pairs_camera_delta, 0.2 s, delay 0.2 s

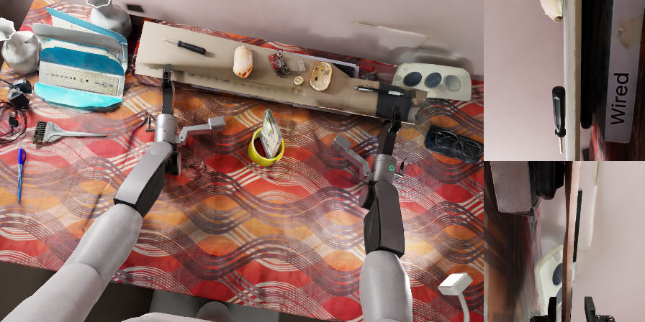R 417 -131 917, 32 -89 32, 7 -31 -95, 27. L -196 -242 905, -2 -95 31, -7 31 95, 28. Camera 850, 7 -32 -95

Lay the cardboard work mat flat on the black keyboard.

R: position x=+2 y=+1 z=+0 rotation rx=-0.2 ry=+0.0 rz=+0.1 grip=+4 | L: position x=+1 y=+1 z=+1 rotation rx=-0.4 ry=+0.1 rz=+0.0 grip=+4
